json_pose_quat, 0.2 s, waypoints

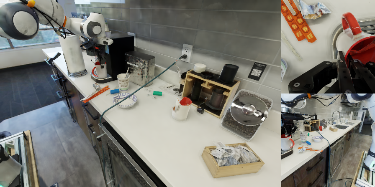R 642 359 142, -1 6 -100, 13 99 6, 7. Camera 248 -580 519, 54 66 -53, 78 -63 2
{"arm": {"position": [0.642, 0.359, 0.142], "rotation": [0.006, -0.063, -0.997, -0.032], "gripper": 0.007}}

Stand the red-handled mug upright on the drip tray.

{"arm": {"position": [0.648, 0.365, 0.138], "rotation": [0.000, -0.062, -0.998, -0.033], "gripper": 0.003}}
